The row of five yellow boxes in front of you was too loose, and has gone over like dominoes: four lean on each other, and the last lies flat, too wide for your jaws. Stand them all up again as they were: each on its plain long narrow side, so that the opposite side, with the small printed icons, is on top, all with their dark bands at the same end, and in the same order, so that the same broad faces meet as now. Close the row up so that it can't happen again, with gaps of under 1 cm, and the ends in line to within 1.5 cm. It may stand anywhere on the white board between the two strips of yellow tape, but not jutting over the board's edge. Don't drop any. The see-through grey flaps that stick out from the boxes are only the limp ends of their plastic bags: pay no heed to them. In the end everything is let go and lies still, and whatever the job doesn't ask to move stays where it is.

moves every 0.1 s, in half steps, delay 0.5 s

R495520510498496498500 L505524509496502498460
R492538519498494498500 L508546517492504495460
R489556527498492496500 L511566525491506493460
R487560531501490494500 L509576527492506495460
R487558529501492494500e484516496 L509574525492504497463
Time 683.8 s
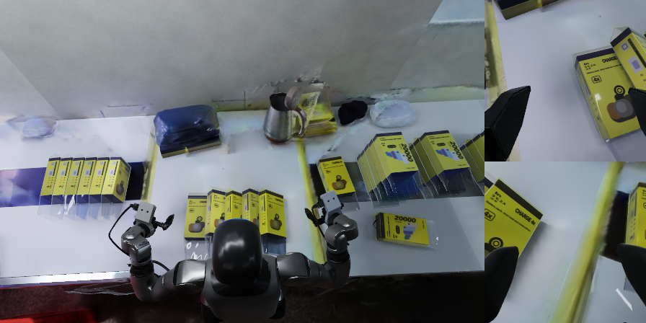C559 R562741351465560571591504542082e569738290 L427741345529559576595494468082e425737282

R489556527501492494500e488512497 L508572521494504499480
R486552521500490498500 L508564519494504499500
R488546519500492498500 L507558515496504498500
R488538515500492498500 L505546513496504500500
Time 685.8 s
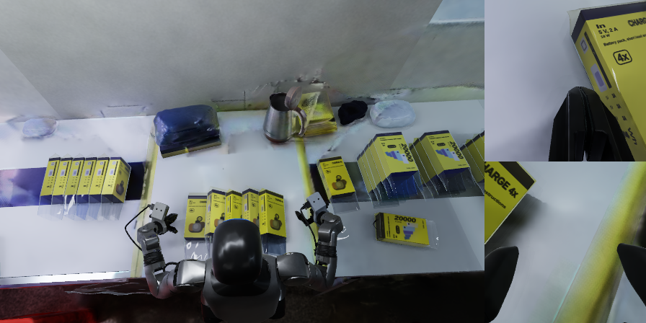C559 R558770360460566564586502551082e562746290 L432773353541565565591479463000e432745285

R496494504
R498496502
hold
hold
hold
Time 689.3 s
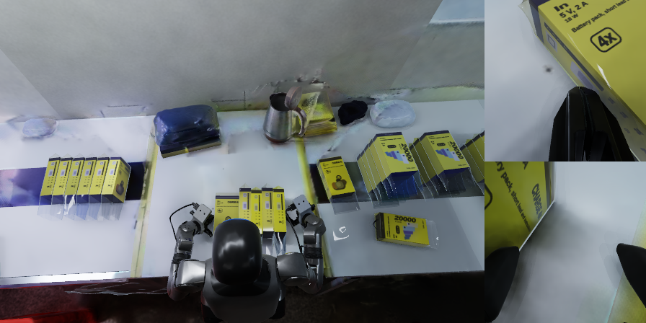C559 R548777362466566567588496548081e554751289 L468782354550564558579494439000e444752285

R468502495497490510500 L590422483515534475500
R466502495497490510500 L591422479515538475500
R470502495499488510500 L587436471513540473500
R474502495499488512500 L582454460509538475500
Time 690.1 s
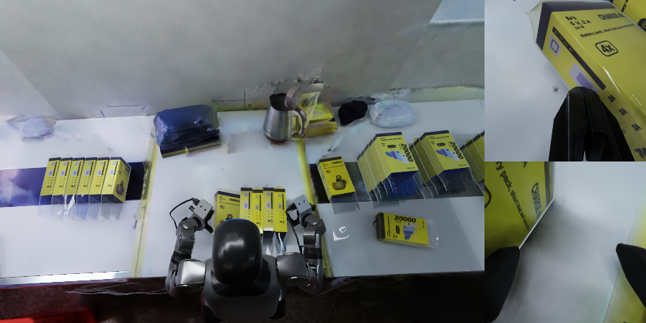C559 R549778362468566568588495547080e554751289 L469767356548560564578504438000e442752287

R500500500500500500500 L500500500500500500500
L500500500500500500500
L492510503
L500508498
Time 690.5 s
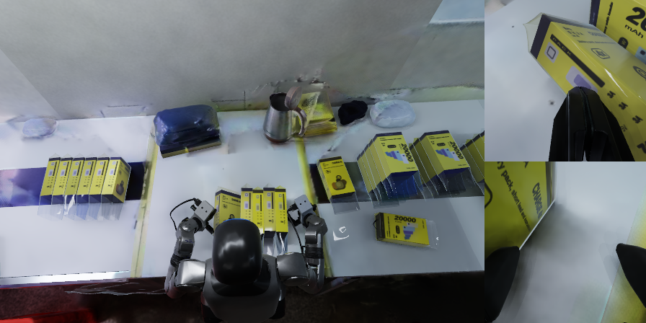C559 R550778362465565567587496549080e555751289 L474762353556553564572506431000e442751286

R496500498 L504506496
R496500498 L504506496
R492500499 L525504489494504495500
R488502499 L544502480495506493500
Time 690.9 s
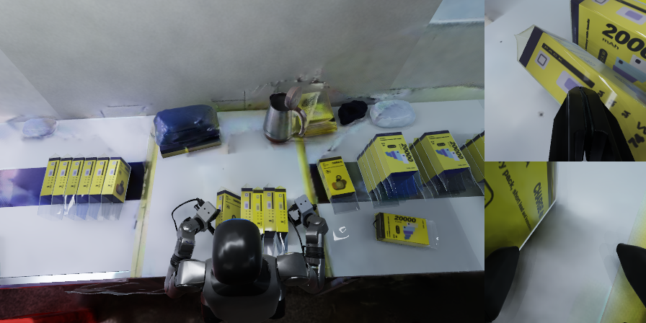C559 R550778362464565567587497550081e555751289 L475761353558553562570507429000e442751287

R486502499 L552494479493508491500
R486502499 L555490477491512489500
R490500499 L557494478489518487500
R492500499 L546500481487516489500
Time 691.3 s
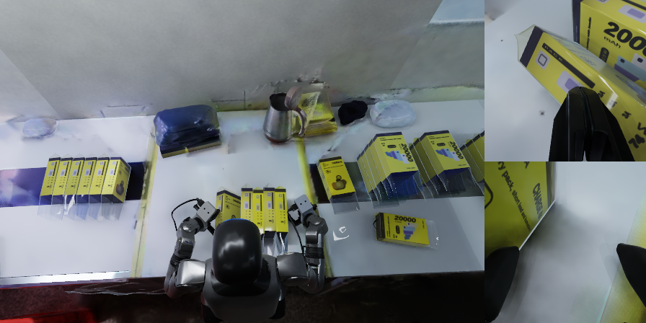C559 R550778362465565567587496549081e555751289 L475761353557553562571506430000e442751287

R496500500 L540512486489512491500
R498500500 L535518490489510491500
R498500498498494504500 L533522493491508493500
R498502498498496504500 L531526495490504497500
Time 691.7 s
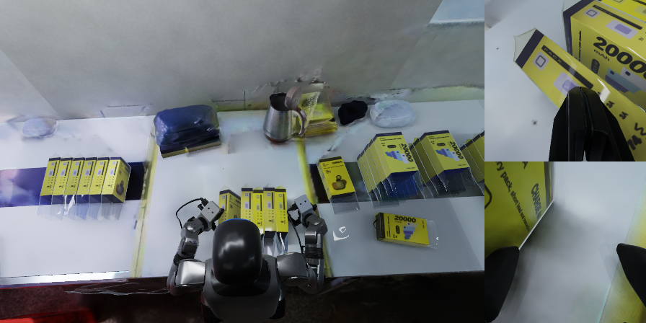C559 R550778362467565568588496548081e555751289 L482758352562551560568504427000e444752289

R498502498 L526526497490500499500
L524524496490498499500
R514490499 L512500497492498501500
R530478499 L507476495492498501500
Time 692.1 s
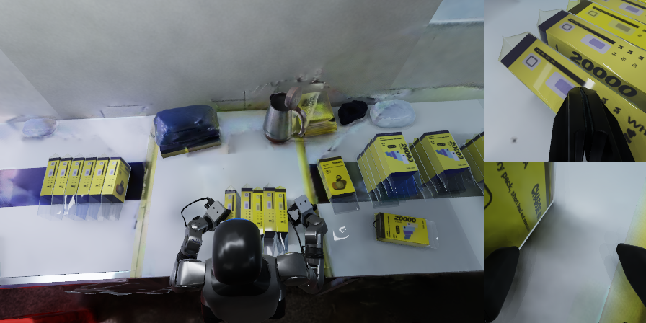C559 R550777362466565567587496549081e555751289 L488758351567549556563500423000e446753291

R530464501500500502500 L473472491492500501500
R526458501502500500500 L445472490
R516456500504500502500 L424478494
R512466501 L452480497
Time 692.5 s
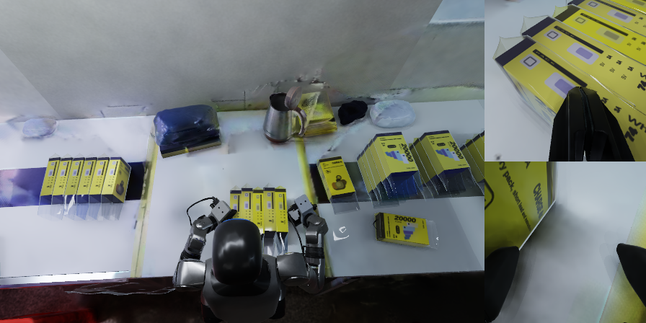C559 R550777361463565566586497550081e556750289 L492759352569548554562498422000e447753292

R510466499504500502500 L450484499502494496540
R510460499506496503500 L438490496500486496540
R512452497506496503500 L420490494500482498540
R510466499 L446488496502488498540
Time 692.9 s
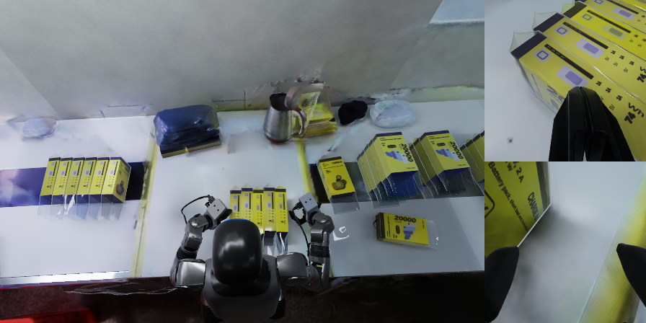C559 R553770361460564566585499552081e559748290 L482755350567552553563497423000e443751294

R508466497506498503500 L444486498504488498539
R507462495506496505500 L436488495502486498524
R509454493508496503500 L418488494500480500508
R511468493 L442490496500486498500
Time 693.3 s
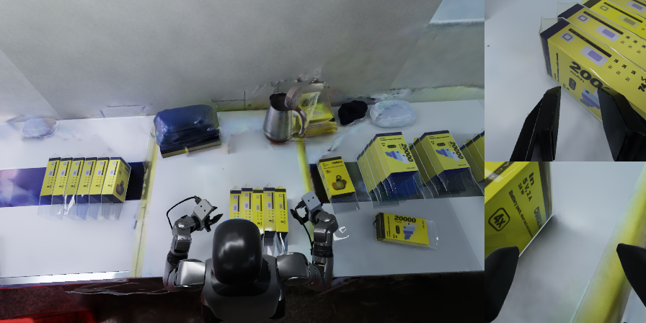C559 R553765361457562566584500555081e561747290 L473754349564552557568495427044e439750290

R507468491504498502500 L440490496502486498500
R505468488504498502500 L438492496502486498500
R505468486504498502500 L432494495500484500500
R505474488504500502500 L444494496500486498500
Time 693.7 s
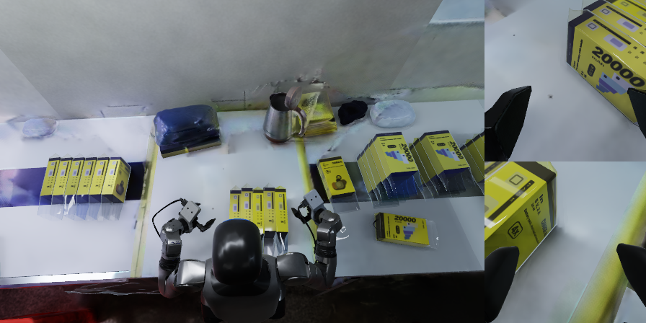C559 R553759360452558566581501558081e563745291 L461752348559551562574496433081e437749285

R509480493 L460496496500490498500
R509484493502500502500e513486489 L468496495500490498500
R509488493e513486487 L470498495500490500500
R507488495504500502500 L472498497500490500500
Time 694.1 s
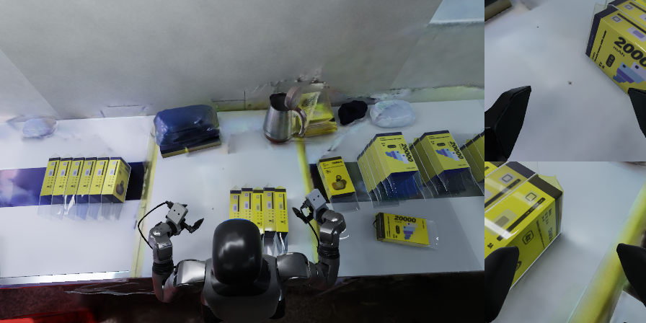C559 R552753358449555566579501561081e564744290 L451750348553551567580497440081e435747282

R506490497 L476498498500492500500
R508490497 L480498498498494498500
R508492497502502500500 L482500496498494498500
R508494497 L484500496498494498500
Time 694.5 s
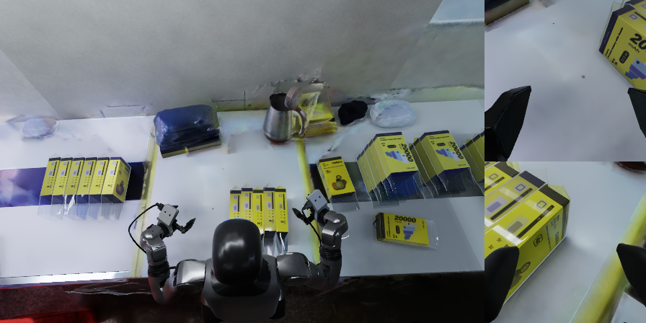C559 R551750356445553565577503563081e565743289 L444750347549551571584496445081e434746281

R508496497500502500500 L484502496500494500500
R508496497e509488489 L484502496500494500500
R508498497e509488489 L488502497
R510498499 L494502499
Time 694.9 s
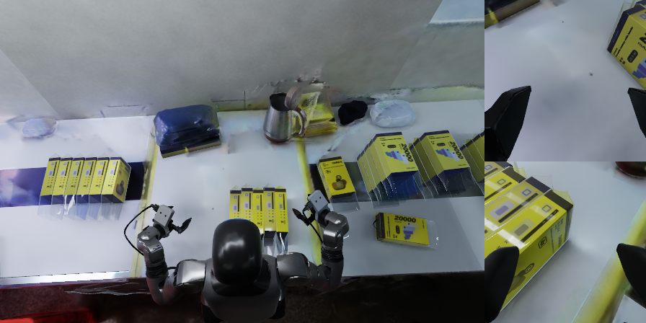C559 R551749356445551566577502564081e566743289 L441749347547551573585496448081e434746280

R510496503
R512498501 Le495494493
R512498501 Le495494493
R510500501
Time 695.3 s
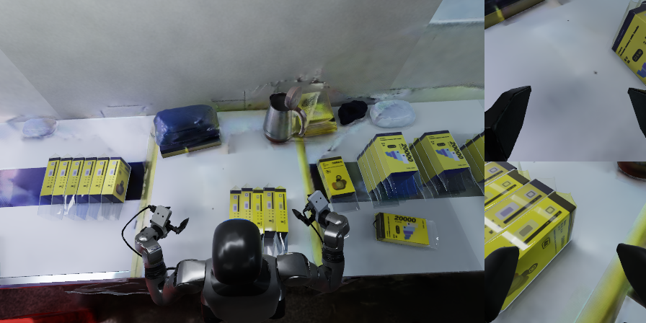C559 R550748355443551564576503565081e566742288 L439749346544551574587497450081e434746279

R506500501
R504502500
hold
hold
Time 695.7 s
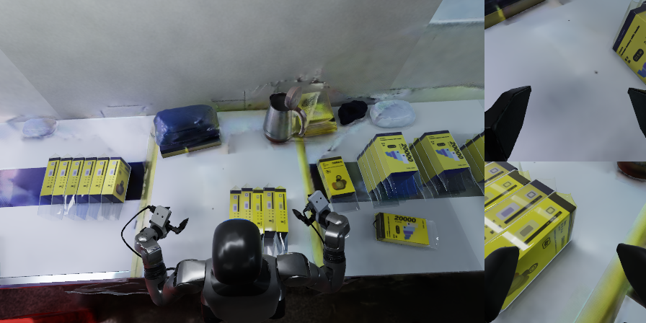C559 R551748355444551565577502564081e567741287 L439749346545551574587496450081e433745279

hold
hold
hold
hold
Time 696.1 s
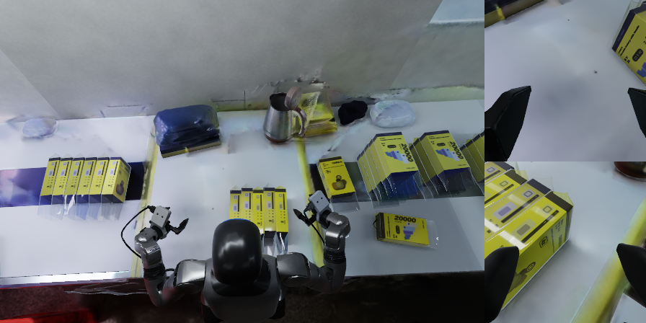C559 R551748355444551566577502564081e567741287 L439749346545550574587496450081e433745279

hold
hold
hold
hold
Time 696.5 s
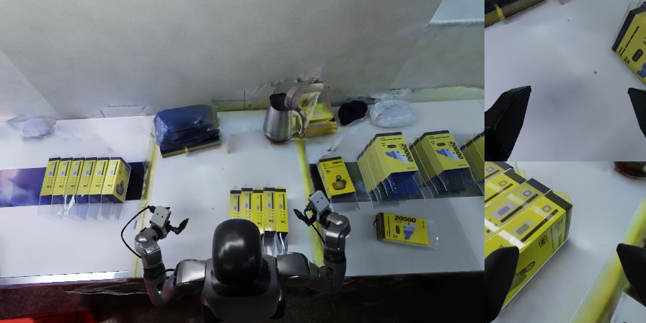C559 R552748355445551566577502563081e567741287 L439749346545550574587496450081e433745278

hold
hold
hold
hold
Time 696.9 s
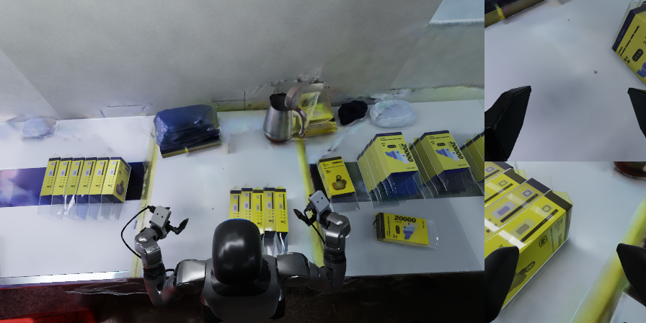C559 R552748355445551566577502563081e567741287 L439749346545551574587496450081e433745278

done
